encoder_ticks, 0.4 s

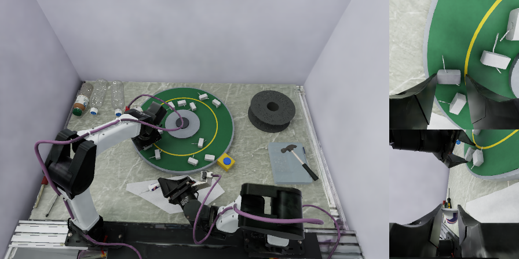R joints 80 102 25 69 48 75, 169 71 115, 84 53 -9, 12 -35 -93, 26. L joints -28 108 75 -45 -27 -63, 352 170 53, 38 30 -87, 61 -79 -1, 50. Camera -104 -44 867, 54 2 -84, 3 -100 0
2963,3211,2333,2833,2594,2904,26,1726,3271,2898,1534,1743,1337,50

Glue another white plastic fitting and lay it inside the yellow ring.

2963,3211,2333,2833,2594,2904,20,1741,3275,2884,1552,1766,1351,0
